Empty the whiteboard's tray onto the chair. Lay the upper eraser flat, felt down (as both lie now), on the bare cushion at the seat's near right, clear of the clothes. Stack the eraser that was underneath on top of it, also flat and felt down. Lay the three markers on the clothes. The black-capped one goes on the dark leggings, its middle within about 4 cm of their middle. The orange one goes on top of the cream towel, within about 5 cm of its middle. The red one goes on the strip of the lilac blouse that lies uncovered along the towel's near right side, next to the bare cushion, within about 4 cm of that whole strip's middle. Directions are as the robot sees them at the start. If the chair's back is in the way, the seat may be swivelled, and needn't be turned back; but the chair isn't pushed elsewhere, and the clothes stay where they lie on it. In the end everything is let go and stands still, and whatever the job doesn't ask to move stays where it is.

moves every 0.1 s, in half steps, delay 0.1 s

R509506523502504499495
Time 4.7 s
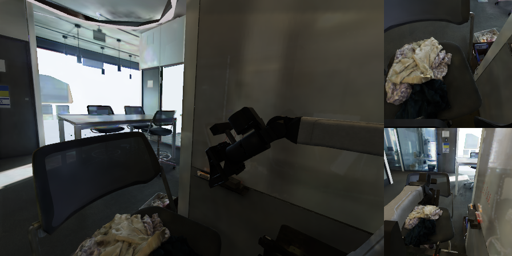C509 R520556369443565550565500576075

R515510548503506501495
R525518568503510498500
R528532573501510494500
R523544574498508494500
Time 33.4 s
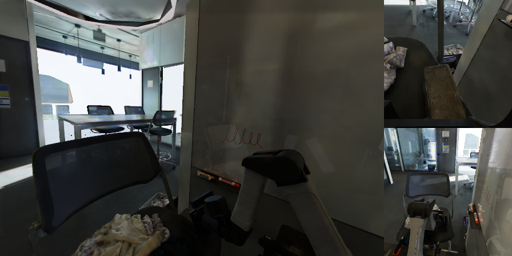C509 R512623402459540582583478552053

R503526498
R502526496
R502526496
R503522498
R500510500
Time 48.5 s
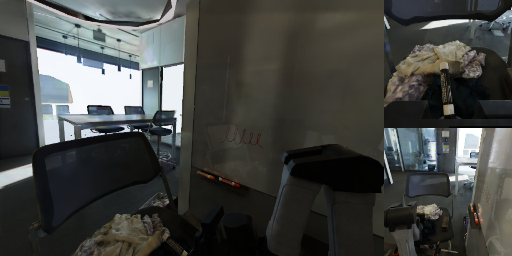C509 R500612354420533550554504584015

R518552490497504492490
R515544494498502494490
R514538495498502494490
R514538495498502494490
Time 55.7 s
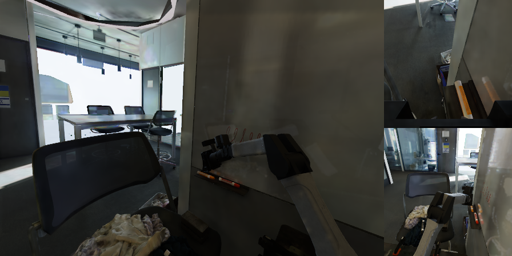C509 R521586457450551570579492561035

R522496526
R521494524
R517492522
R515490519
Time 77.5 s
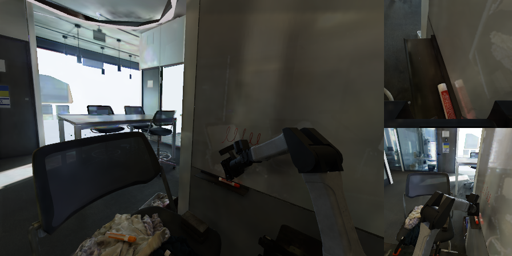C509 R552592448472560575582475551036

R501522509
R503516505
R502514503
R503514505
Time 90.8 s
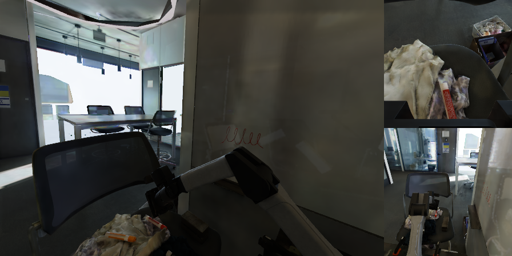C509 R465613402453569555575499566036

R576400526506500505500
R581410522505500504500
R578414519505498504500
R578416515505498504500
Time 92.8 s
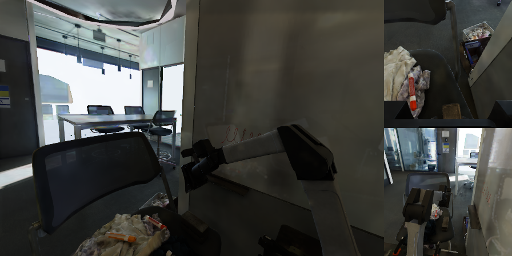C509 R499589410451567556576500566036

R519464499
R516466499
R516466499
R516466499
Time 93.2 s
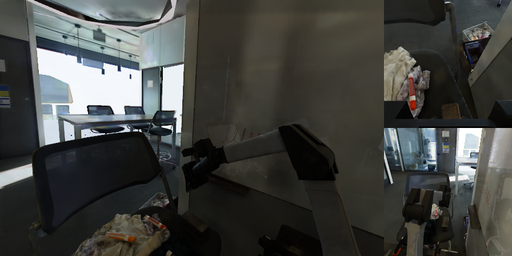C509 R500588410451567556575500566036

R511468502
R508480502
R504496499
R502506499
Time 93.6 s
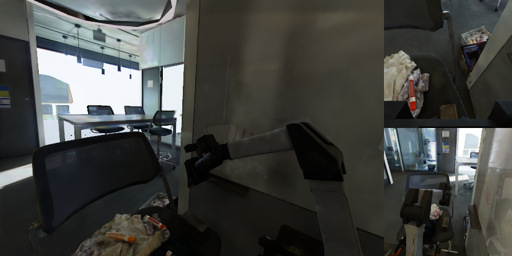C509 R501583410450564558575500566036

R502508499
R500506500
R500504500
R500504500
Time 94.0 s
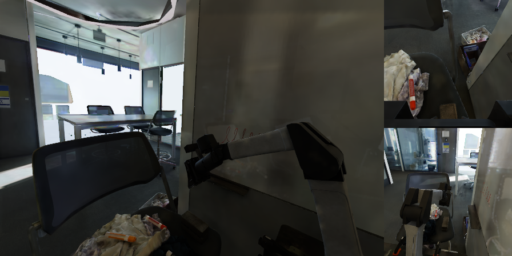C509 R502583410450565558575500566036

R500504500
R500504500
hold
hold
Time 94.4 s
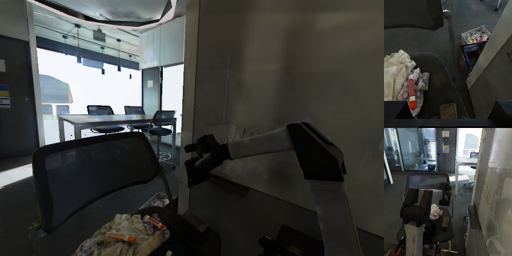C509 R502583410450565558575500566036

hold
hold
hold
hold
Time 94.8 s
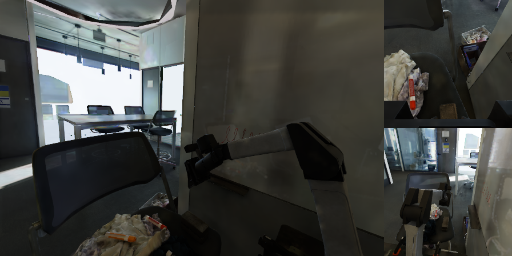C509 R502583410450565558575500566036

hold
hold
hold
hold
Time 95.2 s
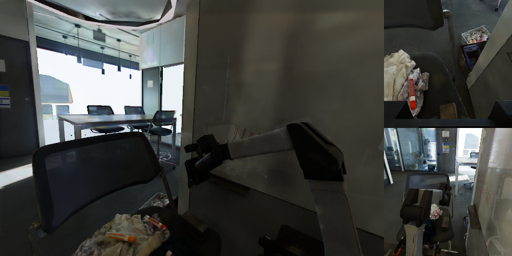C509 R502583410450565558575500566036

done
